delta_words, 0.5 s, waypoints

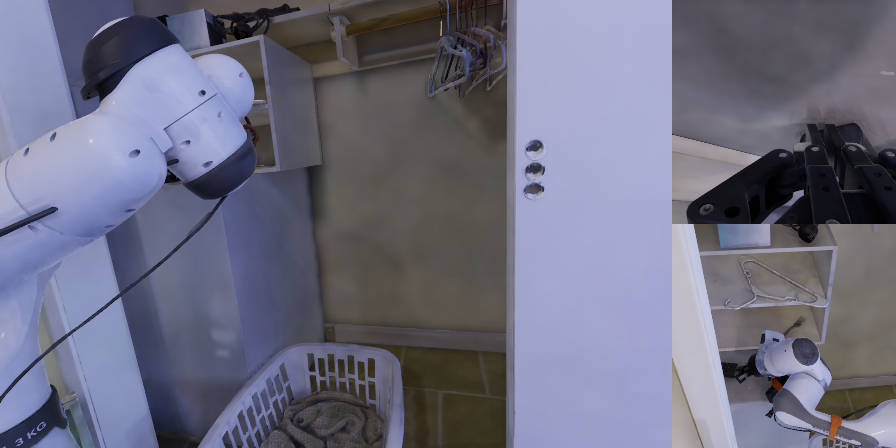R -484 9 986, -34 72 60, -88 -1 -48, 9. Camera 835, -2 20 98, 99 10 0

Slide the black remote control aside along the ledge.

R left 17 up 1 away 17 tipaway 1 cw 1 close 1
